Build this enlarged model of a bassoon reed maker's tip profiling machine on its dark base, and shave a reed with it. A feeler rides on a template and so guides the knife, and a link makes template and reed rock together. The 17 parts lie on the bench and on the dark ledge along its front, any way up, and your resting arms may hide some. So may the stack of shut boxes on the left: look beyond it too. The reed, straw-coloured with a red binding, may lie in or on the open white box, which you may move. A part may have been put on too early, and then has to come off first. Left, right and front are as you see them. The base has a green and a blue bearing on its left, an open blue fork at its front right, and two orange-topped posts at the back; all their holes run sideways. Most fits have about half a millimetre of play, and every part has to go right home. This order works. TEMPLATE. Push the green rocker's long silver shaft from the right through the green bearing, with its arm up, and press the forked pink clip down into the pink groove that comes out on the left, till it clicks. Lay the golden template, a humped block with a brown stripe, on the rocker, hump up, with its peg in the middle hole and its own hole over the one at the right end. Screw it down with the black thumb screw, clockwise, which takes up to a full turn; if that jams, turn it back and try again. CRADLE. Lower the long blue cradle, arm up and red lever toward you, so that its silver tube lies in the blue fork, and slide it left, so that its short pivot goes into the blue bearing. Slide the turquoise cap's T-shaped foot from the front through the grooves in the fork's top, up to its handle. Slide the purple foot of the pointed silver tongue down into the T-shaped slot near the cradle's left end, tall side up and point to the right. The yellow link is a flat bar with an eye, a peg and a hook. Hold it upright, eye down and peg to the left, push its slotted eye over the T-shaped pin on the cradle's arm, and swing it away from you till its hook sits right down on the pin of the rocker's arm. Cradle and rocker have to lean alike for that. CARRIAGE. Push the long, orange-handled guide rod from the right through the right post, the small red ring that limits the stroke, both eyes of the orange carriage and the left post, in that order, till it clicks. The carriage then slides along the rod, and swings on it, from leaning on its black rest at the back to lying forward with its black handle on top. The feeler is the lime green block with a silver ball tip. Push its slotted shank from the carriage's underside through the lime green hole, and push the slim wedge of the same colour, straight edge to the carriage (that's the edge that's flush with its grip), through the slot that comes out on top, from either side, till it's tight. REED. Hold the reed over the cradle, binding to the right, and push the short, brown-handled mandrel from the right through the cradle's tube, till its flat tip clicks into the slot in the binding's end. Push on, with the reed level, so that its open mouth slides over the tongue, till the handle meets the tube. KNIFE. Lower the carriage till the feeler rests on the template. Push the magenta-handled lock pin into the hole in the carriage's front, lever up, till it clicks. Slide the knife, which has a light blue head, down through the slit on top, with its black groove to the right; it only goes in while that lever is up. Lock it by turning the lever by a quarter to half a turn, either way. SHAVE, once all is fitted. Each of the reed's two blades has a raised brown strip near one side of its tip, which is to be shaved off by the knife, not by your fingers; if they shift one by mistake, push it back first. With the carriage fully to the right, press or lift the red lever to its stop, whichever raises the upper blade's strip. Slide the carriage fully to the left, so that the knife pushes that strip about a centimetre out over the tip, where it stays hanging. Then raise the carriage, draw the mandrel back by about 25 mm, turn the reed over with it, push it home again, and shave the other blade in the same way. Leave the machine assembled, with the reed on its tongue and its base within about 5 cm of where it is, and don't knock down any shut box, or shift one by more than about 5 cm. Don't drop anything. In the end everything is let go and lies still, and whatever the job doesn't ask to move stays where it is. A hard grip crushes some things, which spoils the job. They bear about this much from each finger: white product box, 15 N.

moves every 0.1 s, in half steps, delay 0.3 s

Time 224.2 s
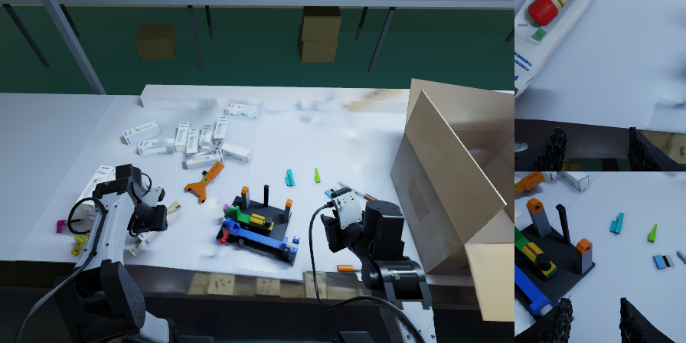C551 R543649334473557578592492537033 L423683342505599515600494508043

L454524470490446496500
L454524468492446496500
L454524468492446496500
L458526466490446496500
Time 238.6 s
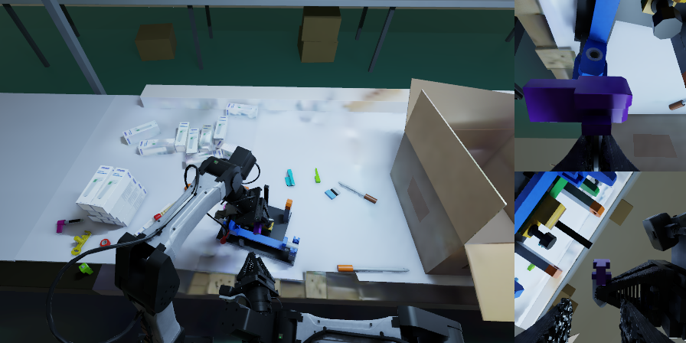C551 R496670317492521598445418513033 L505669339556582489515503599008

R511502517
R508506510
R508508506
R508510504
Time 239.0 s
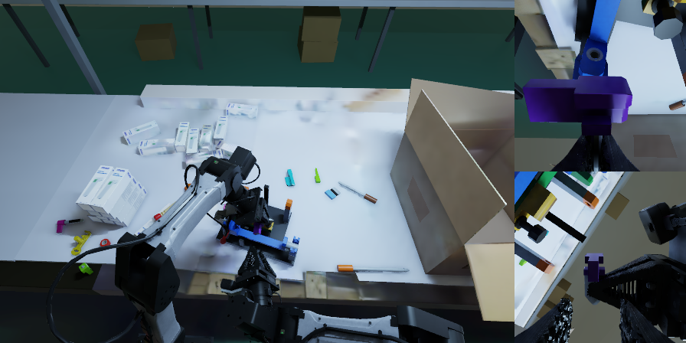C551 R496668320493517598444418510033 L505669339556582489515503599008

R510512502
R510514502
R512514501
R510512502
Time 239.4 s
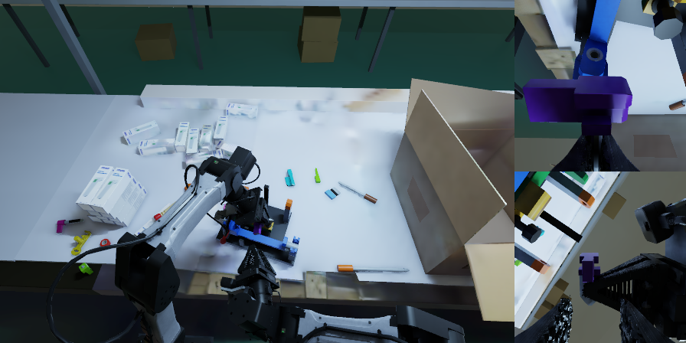C551 R496667320493516598444417509033 L505669339556582489515503599008

R506506502
hold
hold
hold
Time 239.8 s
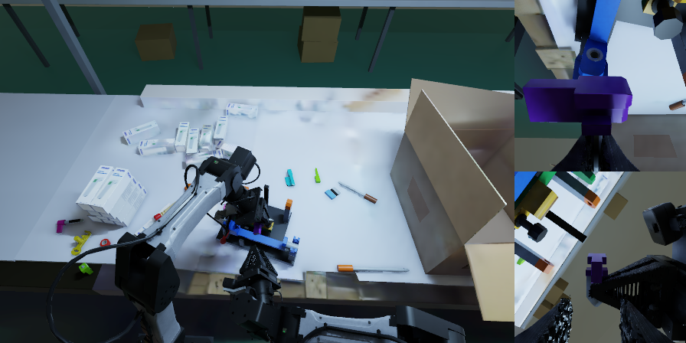C551 R497669321493517598443419510033 L505669339556582489515503599008

hold
R503500516500504498500
R505502530502506496500
R504502542502508496505
R494504542502506496505
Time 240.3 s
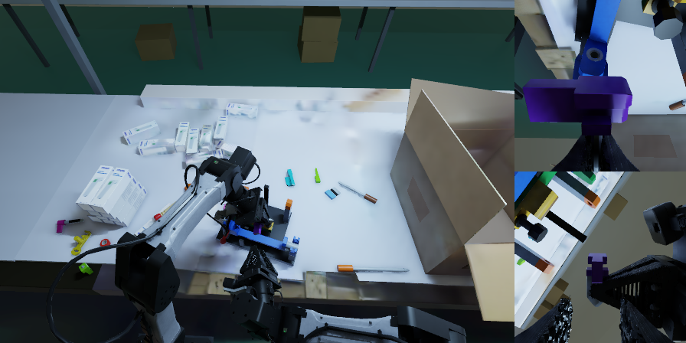C551 R498669321493517598443419510033 L505669339556582489515503599008

R487504531
R483500527
R481494525
R483496527
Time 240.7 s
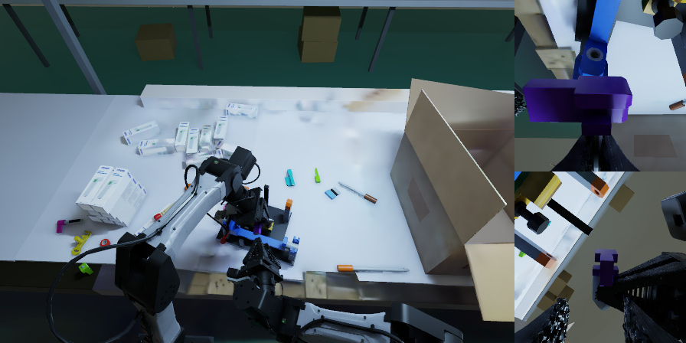C551 R500670327499517599441420513038 L505669339556582489515503599008

R481496525
R481494519
R481494517
R481492519
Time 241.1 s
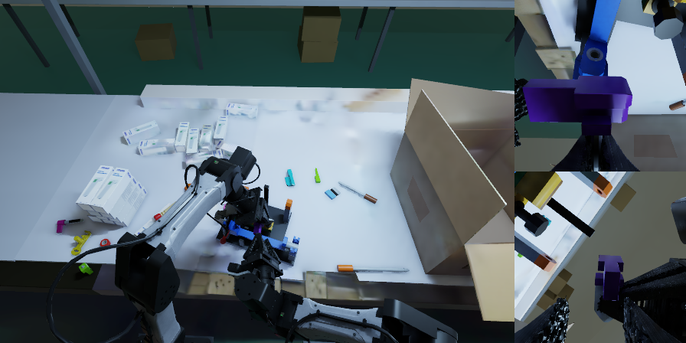C551 R501671330500517599441421513038 L505669339556582489515503599008

R481494523
R481492519
R481490513502496504500
R478488509504496506500
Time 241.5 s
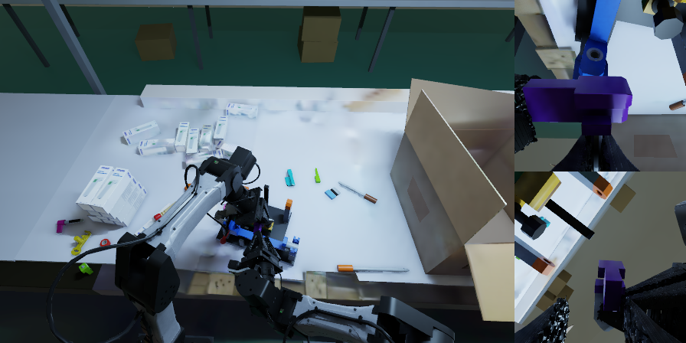C551 R501672332499517599440421513038 L505669339556582489515503599008

R480488507502498506500
R482490507
R484492507
R486492505
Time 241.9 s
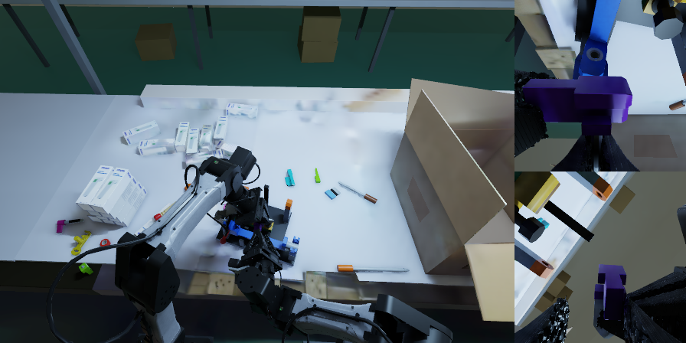C551 R500672334498517599440421513038 L505669339556582489515503599008

R490494502
R494496502
R496498500
hold
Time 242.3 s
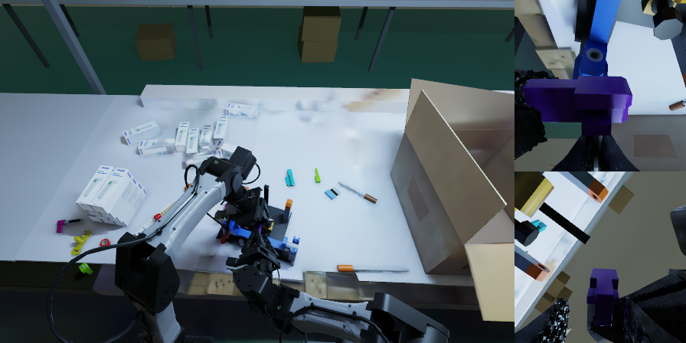C551 R499671334498516599441420512038 L505669339556582489515503599008

R498498500502500502472
R500498500502500502472
R500498500500500502485
hold
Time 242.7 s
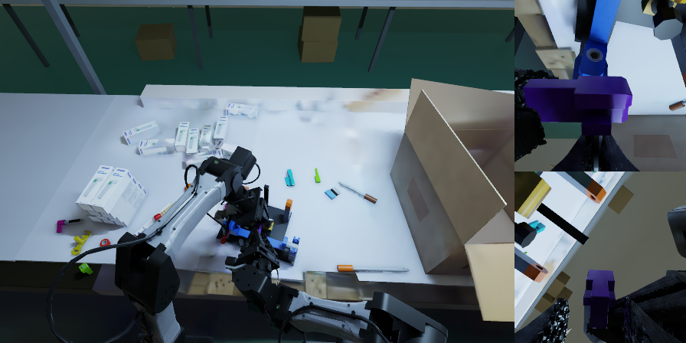C551 R498671334498516599441420512031 L505669339556582489515503599008

hold
hold
R502502498500500498490
R502502498500500498490
R502502500500500498491
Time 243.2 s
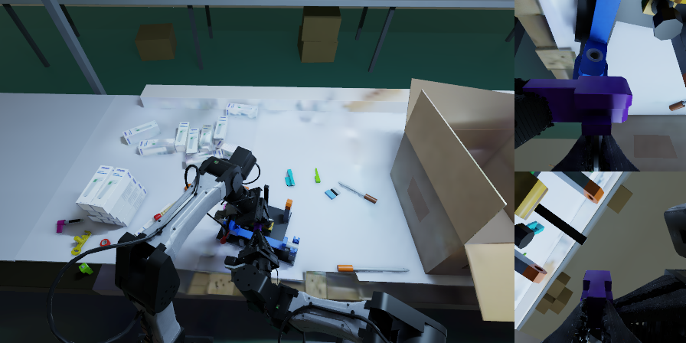C551 R498670335498516599442419512010 L505669339556582489515503599008

R502500500500500498492
R502502500500500498492
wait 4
L500500500500500500514
L500500500500500500512
L500500500500500500508
hold
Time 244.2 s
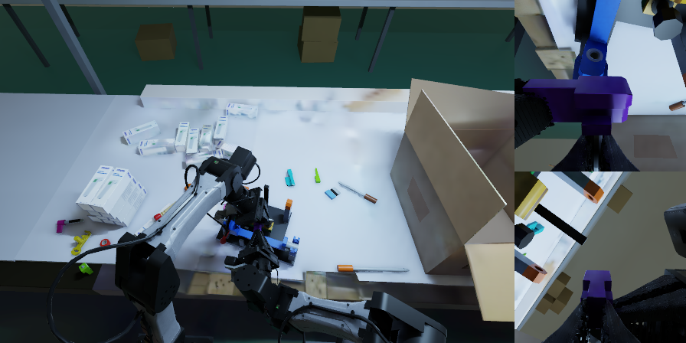C551 R498670335498516599442419512010 L505669339556582489515503599008

hold
hold
L496494500
L492490500
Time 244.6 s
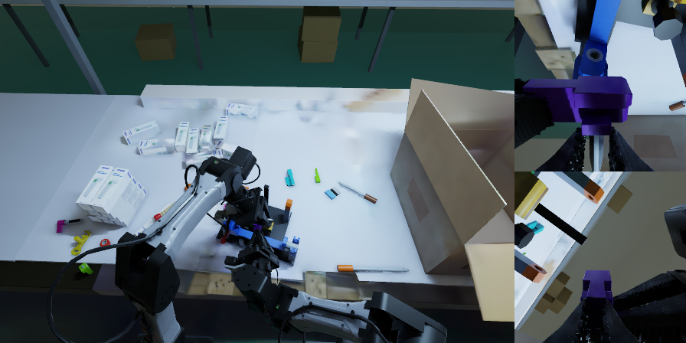C551 R498670335498516599442420512009 L505669339556582489515503599018

L488484501
L484484497
L478480495
L472478495
L464468496494500502500
L458464496492500502500
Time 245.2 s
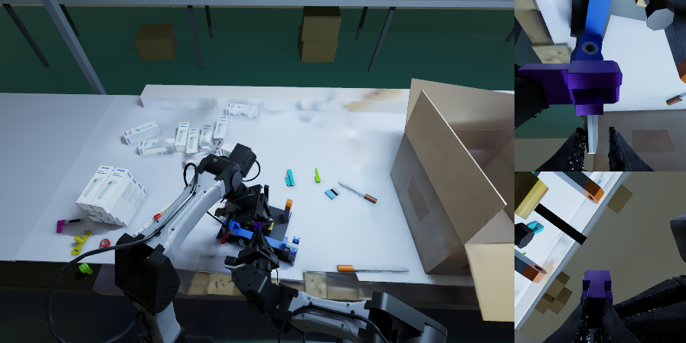C551 R498670335498516599442420512009 L505666340557582490515501599018

L466478492492502502500
L477492485490502502500
L487506481488504503500
L491506482490502500500
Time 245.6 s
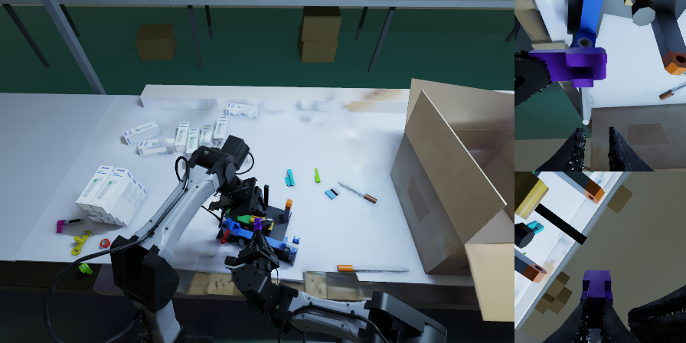C551 R498671335498516599441420512009 L501660343557582493514499599018

L493504486492502500500
L493502488492502500500
L494502490492500500500
L496502494
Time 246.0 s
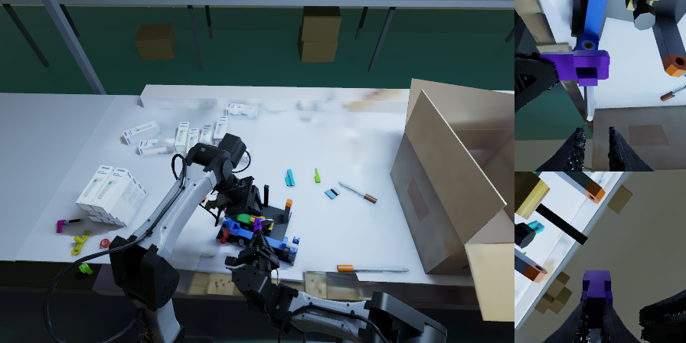C551 R498671335498516599441420512009 L500660342556582491515500599018

hold
hold
hold
hold
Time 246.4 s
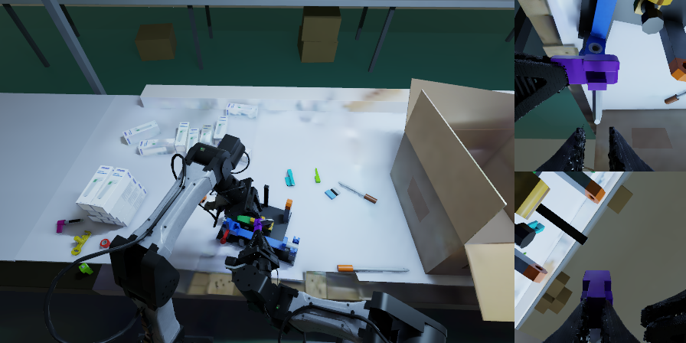C551 R498671335498516599441420512009 L499660341556582489515503599018

hold
R498482498498498498492 L488488509508502500500
R494464498494494494492 L477476515516502501500
R490474492485488487492 L463472528530504503500
R484484491477480479492 L454474532542506506500
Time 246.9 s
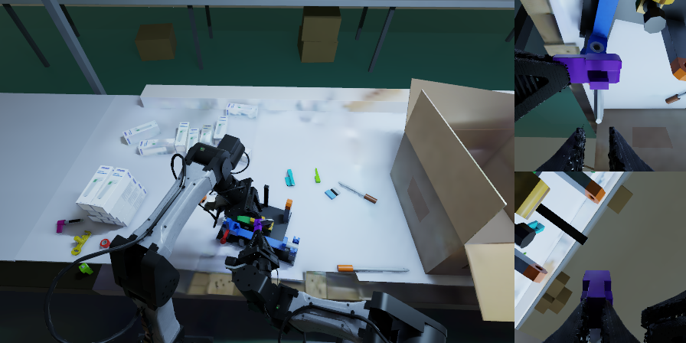C551 R498671335498516599441420512009 L499660340556582488516504599018

R483512485467476474492 L444472537553508509500
R487536481460474468492 L440466541563508513500
R491542482453478478492 L436462543567508515500
R491540488449482488492 L436462547569508517500
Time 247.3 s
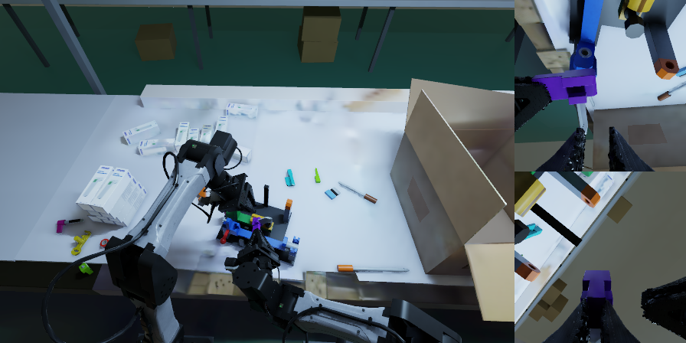C551 R497668333492522597437424512009 L494658344556583494517496598018

R494528494446490503492 L436462551569506521500
R492522498447496513492 L435460553569504523500
R492518498445504519492 L434456551569504525500
R492522498445508521492 L430450551569502527500
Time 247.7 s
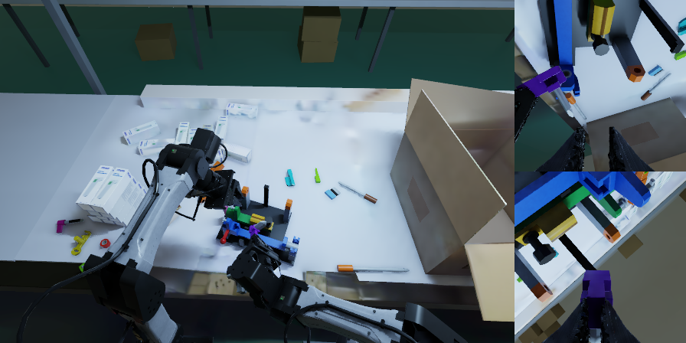C551 R495674332486543589427434520009 L485654348552585512521473594018

R494524500445512523492 L428446550569500529500
R496522500447516525492 L428442550571500529500
R498514500451518526492 L426438546570498531500
R496510498455518526492 L424432544570496533500
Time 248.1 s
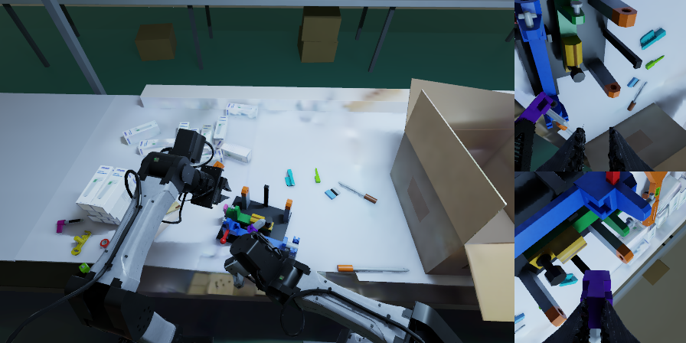C551 R494675334482560578435433536009 L476651353545583532527453584018

R496506498459518524492 L422426542570494535500
R496504498461518522492 L422422538568492537500
R494502500463518520492 L419418532568490539500
R496498500465518520492 L421416530566488539500
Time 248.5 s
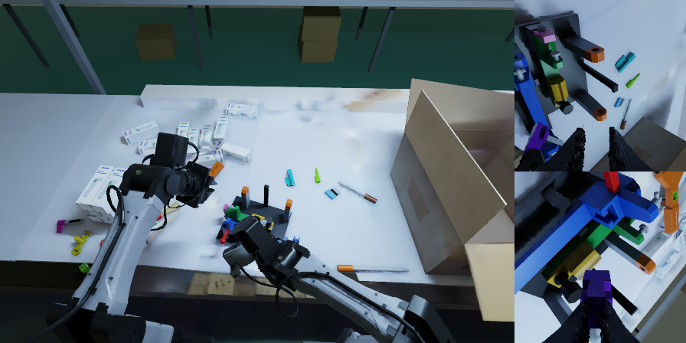C551 R494677337480572566447435555009 L466646356536578551534438571018

R496500496471514513492 L439428525554488531500
R498500494473514513492 L445428521550488530500
R498500494475512511492 L449432519547488528500
R500498498477512511492 L447436515545486526500
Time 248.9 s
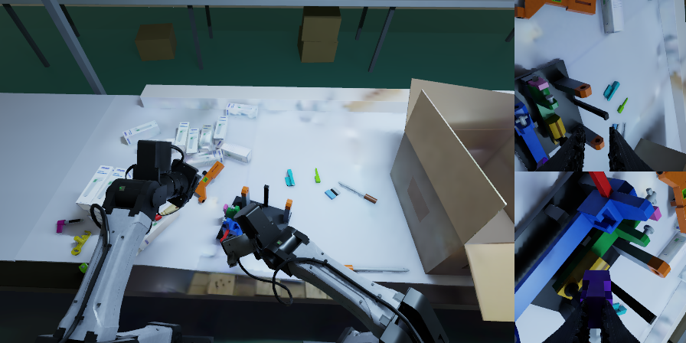C551 R494677339477579557459439568009 L457640358524570567543430557018

R498496498480510509492 L453436512541488522500
R498496498478512509492 L459434512539488520500
R496496498478512509492 L462438510537488518500
R498494500478514509492 L466442508535488516500
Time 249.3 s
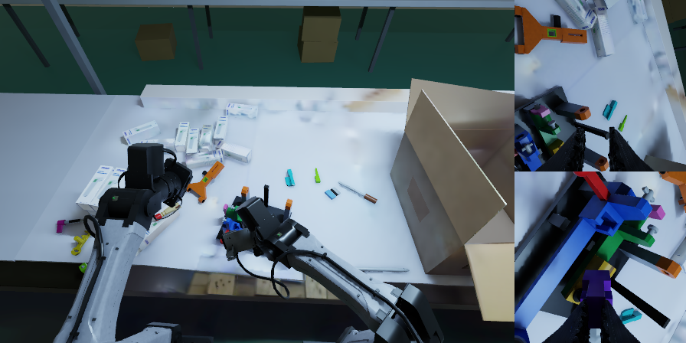C551 R494677339475582552467443575009 L451636359516564575549429550018

R498496498478514509492 L466442506535488514500
R500496496480510507492 L470444507533488512500
R498496498476514509492 L474448507529490511500
R496494502471520511492 L478452509526490509500
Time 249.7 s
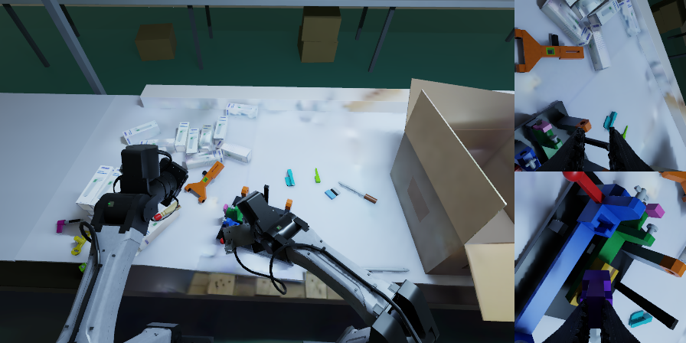C551 R493676340474584548473446580009 L448634359512560579553429546018

R496492502473518511492 L480454507526492507500
R498496496478512507492 L482454507526492507500
R501502488482506503492 L482454507526492505500
R501502486486504501492 L486454509522492505500
